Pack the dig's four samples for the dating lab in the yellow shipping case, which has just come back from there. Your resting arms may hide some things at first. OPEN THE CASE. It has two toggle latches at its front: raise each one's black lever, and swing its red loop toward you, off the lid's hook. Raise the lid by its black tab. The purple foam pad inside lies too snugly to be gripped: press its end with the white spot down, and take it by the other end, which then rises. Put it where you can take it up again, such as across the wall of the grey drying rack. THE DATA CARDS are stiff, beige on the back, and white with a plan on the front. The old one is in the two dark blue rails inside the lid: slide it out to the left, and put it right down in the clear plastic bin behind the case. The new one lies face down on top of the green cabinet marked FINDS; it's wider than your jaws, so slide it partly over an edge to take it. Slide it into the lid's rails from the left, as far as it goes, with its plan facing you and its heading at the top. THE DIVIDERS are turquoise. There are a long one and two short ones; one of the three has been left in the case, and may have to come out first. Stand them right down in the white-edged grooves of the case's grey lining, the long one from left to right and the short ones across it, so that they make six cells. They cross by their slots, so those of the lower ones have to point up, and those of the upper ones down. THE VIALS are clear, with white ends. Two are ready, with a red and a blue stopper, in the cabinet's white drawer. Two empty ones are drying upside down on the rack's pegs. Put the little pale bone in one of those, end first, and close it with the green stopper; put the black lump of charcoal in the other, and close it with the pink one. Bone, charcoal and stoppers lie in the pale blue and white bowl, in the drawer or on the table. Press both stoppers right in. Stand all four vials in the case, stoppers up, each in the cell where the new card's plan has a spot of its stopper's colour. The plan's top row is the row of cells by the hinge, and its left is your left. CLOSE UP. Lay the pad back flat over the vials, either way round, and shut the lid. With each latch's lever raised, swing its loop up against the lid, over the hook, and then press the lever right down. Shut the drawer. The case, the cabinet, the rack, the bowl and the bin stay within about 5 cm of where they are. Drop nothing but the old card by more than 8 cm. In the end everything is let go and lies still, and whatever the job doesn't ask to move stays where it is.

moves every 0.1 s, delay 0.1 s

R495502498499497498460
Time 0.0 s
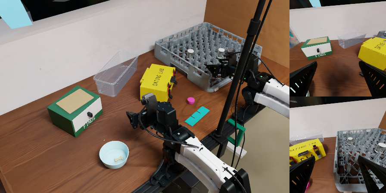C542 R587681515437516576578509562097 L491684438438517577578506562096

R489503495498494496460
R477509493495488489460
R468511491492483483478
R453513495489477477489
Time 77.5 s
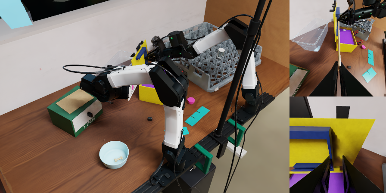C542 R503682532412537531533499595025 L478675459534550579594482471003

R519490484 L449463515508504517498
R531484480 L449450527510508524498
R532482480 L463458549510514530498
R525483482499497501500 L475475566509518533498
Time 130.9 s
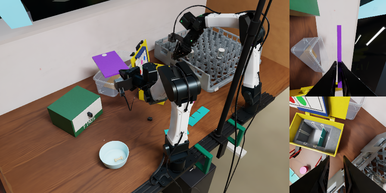C542 R542686533439579495497504600029 L469676487423508564495400506008

R503502454499466529500 L498535525497499500500
R501499464500474524500 L501526513
R497494479501484516500 L502521503
R496492489501491510500 L502521501
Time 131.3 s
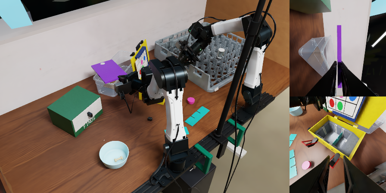C542 R544689521427563474468502595029 L467687493422509562495400508008

R496493496501495506500 L503515501
R497496498500498504500 L504509500
R498498499500499503500 L504502500
R498499499 L504499500
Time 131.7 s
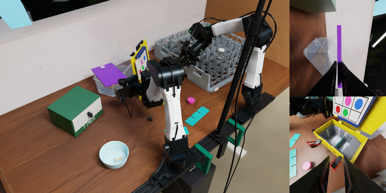C542 R543687521425560472465499594029 L467691493422509562495401509008

L504500500
L504500500
L504500500
L504501499
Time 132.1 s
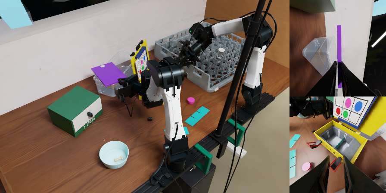C542 R543687520425559472464499593029 L467690494422509562495400508008

L503502499
L503502499
L502501499
hold
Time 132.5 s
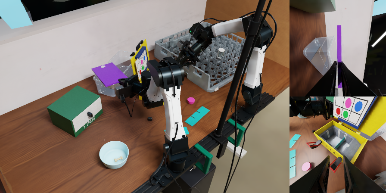C542 R543687520425559472464499593029 L468691493422509562495401509008

hold
L501498501
L501498501
L500498500
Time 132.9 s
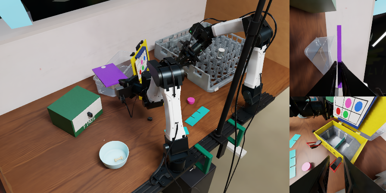C542 R543687520425559472464499593029 L468691493423510563495401509008

L500498500
hold
L500498500
hold
L500502499
L501506498
L501507499500500500512
L500510499498500499512
L500517500497500499528
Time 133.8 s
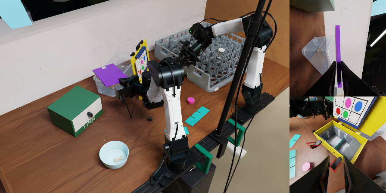C542 R543687520425559472465499594029 L468690493423507563496400506019

L500523500497499499521
L500530500497500499510
L500534499496500498500
L500527499496499498500
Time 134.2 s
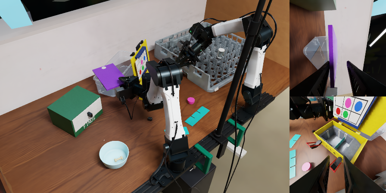C542 R543687520425559472465499594029 L468693493423506563497400505039

L500521499496499498500
L500515499497499499500
L500514499497500499500
L505514494497500499500
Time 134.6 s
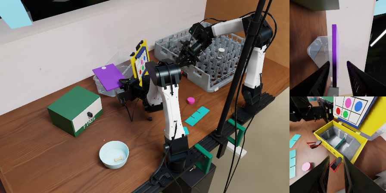C542 R543687520425559472465499594029 L469695493423506563496400506039

L511515489496499498500
L520513483497499498500
L524506478
L520499477
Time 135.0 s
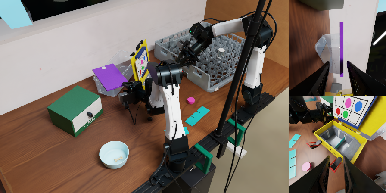C542 R543687520425559472465499594029 L476700489425511565495401511039

L515493479502496500500
L505491486503496500500
L500493492502496500500
L496494495502496500500
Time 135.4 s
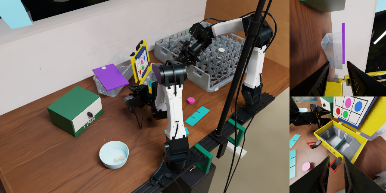C542 R543687520425559472465499594029 L480700485425511565495401511039

L496493496503496500500
L497494496502497500500
L497494497502497500500
L498495497502497500500
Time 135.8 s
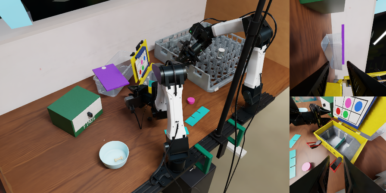C542 R543687520425559472465499594029 L480699485424510564495401510039

L498497498
hold
hold
hold
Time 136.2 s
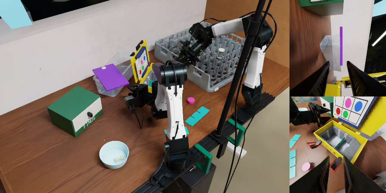C542 R543687520425559472465499594029 L479698484423509563495401509039

hold
hold
L502498502496502502533
L504495504493503503533
L507490504483506508515
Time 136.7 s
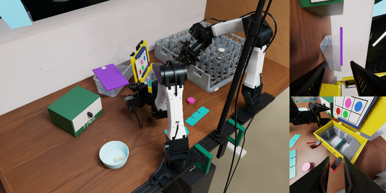C542 R543687520425559472465499594029 L479698484423511562495401512071

L511485505475510513500
L513481500467514519500
L515482494461517522500
L516487485456519524500
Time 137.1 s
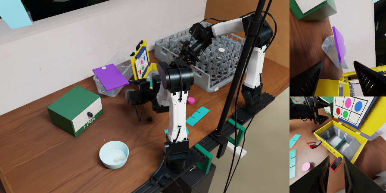C542 R543687520425559472465499594029 L482693482426522563510410543072

L516491479455520525500
L518496476455523526500
L519501474455525526500
L522506474455528525500
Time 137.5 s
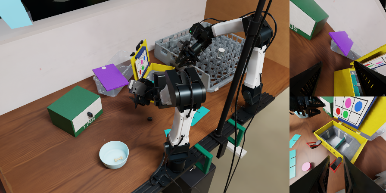C542 R543687520425559472465499594029 L487691472431537562537445575072

L524508476457530525500
L527510479459533524500
L529513481459535524500
L531515483460537523500
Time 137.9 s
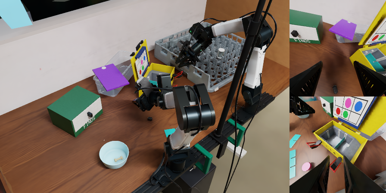C542 R543687520425559472465499594029 L494693463439550561567491574072

L531516485462539523500
L532516487464541522500
L533516488465543521500
L534516489467545519500
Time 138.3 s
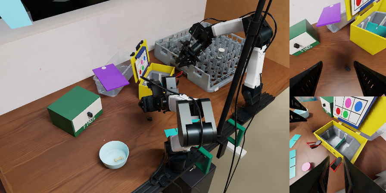C542 R543687520425559472465499594029 L504698456450563559586531539072

L534513490469546518500
L535510492471547517500
L535506494472548516500
L533501495474549514500
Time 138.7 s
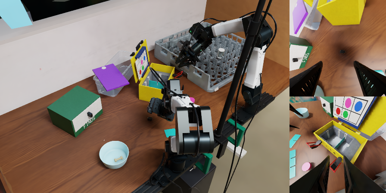C542 R543687520425559472465499594029 L514705448464577552585550484072

L532499495475550512500
L531500493475550509500
L531501491474550506500
L529502487472549502500
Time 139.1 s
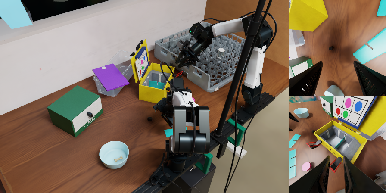C542 R543687520425559472465499594029 L521706441476589540559546434072

L527503484470548498500
L521505485469539491500
L515507488468531485500
L511512497480520486500
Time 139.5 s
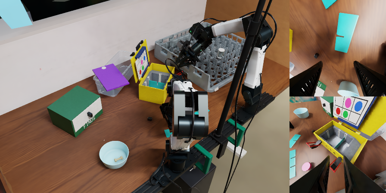C542 R543687520425559472465499594029 L526709432489599507528510404072

L509517505492512489500
L508511506499507492500
L506508501498503494500
L505507497496501495500
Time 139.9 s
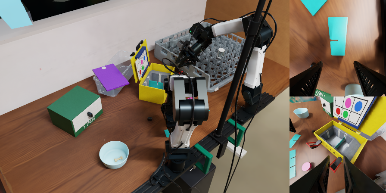C542 R543687520425559472465499594029 L527712434495600503518504402072

L505506497497500495500
L504506497497500496500
L504506498497500496500
L503505498497500497500
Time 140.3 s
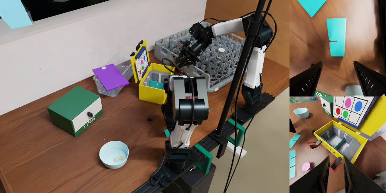C542 R543687520425559472465499594029 L528713434497600501518502402072

L503503498498500497500
hold
hold
hold
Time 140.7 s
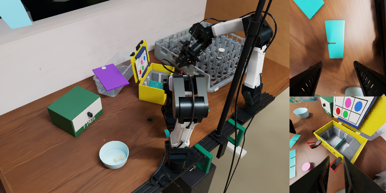C542 R543687520425559472465499594029 L529713433499600500518500402072

hold
hold
L499506501
L500512502
L501516502500499501500
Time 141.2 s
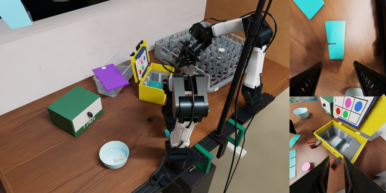C542 R543687520425559472465499594029 L529715434500600500518500402072

L501516501
L501514501
L501512501
L501508500
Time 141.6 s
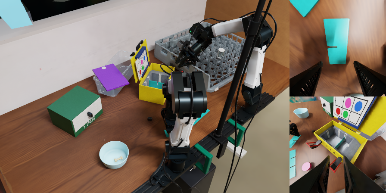C542 R543687520425559472465499594029 L529720434500600500518500402072

L501508500
L501509501
L501510502
L502509501
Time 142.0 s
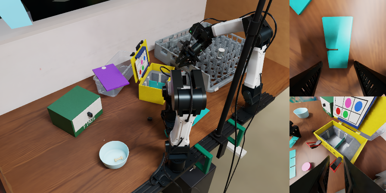C542 R543687520425559472465499594029 L529723435500600500518501402072

L501505501
L501502500
L502499500
L501496500
L501494501
L501493503
L501494504501499501460
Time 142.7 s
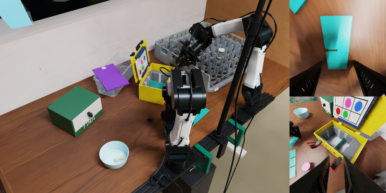C542 R543687520425559472465499594029 L529723434500600499519499402072

L501495507502499501460
L501495507502499501460
L501497506502500501465
L501497506502500501479
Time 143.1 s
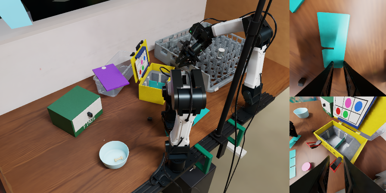C542 R543687520425559472465499594029 L529723433500600498519498402001

L501497506
L501497506
L501497506
L500498506
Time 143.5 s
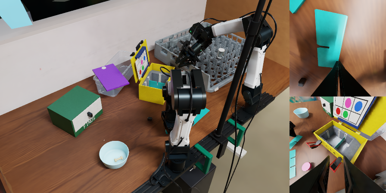C542 R543687520425559472465499594029 L529723433500600498519498402000

L500499506
L500500500500500500500
L500500500
hold
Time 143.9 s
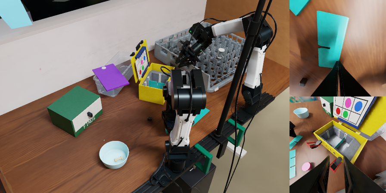C542 R543687520425559472465499594029 L529723434500600499519499402000

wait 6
L500495502501501500540
L500491503501502500540
L500492506501505500540
L500494509502507500533
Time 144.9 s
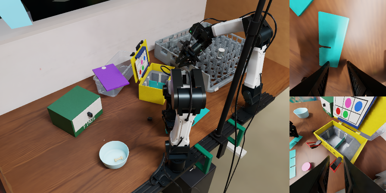C542 R543687520425559472465499594029 L529722435500600499519499402048

L500497510502509500524
L500499508501510500508
L500500507500511500500
L500499508500511501500
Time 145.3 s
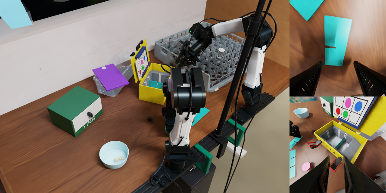C542 R543687520425559472465499594029 L529721438500600500511500401071

L500503507501510501500
L500506505501508500500
L500510502500506500500
L500514499499504500500
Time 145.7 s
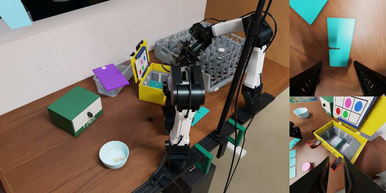C542 R543687520425559472465499594029 L529722441500600501504501400071

L500511497
L500508493
L500506491
L500506491
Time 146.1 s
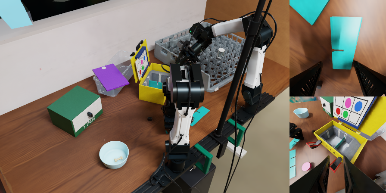C542 R543687520425559472465499594029 L529723442500600502504502400071

L500506491
L500506491
L500506491
L500506491
L500506491497502500478
L500506491496502500478
L500506491497502500460
L500506493497501500460
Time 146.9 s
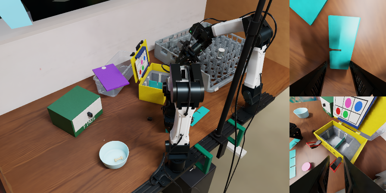C542 R543687520425559472465499594029 L529723441500600501503501400037

L500506494498501501463
L499505493498501501483
L499505497
L499505495
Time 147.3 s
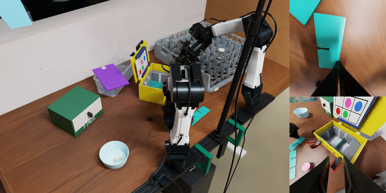C542 R543687520425559472465499594029 L529723441500600500503500400000

L499505495
L499505495
L499505495
L499505495
L499505495
L500505495
L500505495
L500505495
L500499497
L500493499
L500492503498502500540
L500491508499503500540
L500491515500505500540
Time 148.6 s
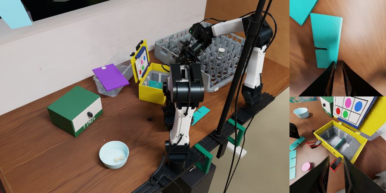C542 R543687520425559472465499594029 L529723441500600498501498400039

L500492515499506501527
L500493515499507501518
L500494515499507501505
L500494515499507500500
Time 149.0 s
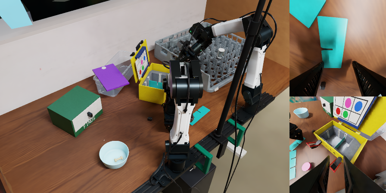C542 R543687520425559472465499594029 L530722444500600495496495400065

L500494514499506500500
L500494511500505500500
L500494508501503501500
L500494506
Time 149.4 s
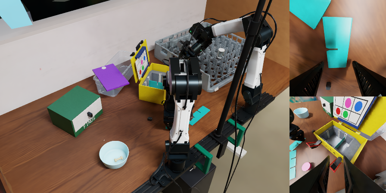C542 R543687520425559472465499594029 L530722446500600494491494401065

L499494505
L499498505
L499501505
L499505504
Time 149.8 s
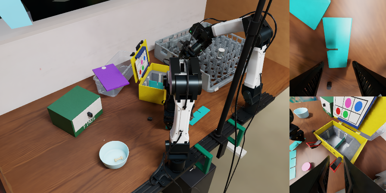C542 R543687520425559472465499594029 L530722446499600493491493401065

L499508503
L499506501
L500504497
L500503497
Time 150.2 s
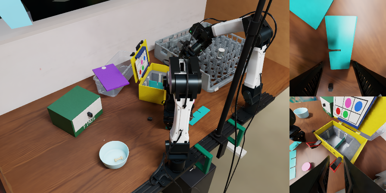C542 R543687520425559472465499594030 L530723448499600495490495401065

L500503497
L499503497
L499503497
L500503497
L500503496
L499504496499500500484
L499505496498500500484
L500504494497500500478
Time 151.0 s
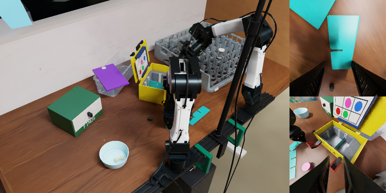C542 R543687520425559472465499594030 L530724449499600496490496401050

L500504493497500500486
L500504493497500500490
L500504493497500500490
L500504493497500500491
L500504493497500500490
L500504493497500500490
L500504493497500500490
L500504493497500500490
L500504493497500500490
L500504493497500500490
L499504493497500500490
L500498493497500500490
L500492493497500500490
L500485495
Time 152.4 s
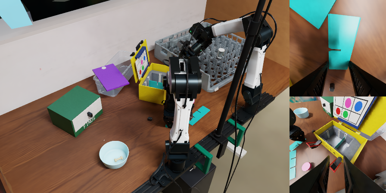C542 R543687520425559472465499594030 L530724448499600495490494401046

L500478499
L500473506503500500490
L500471512506500500490
L500477512506500500490
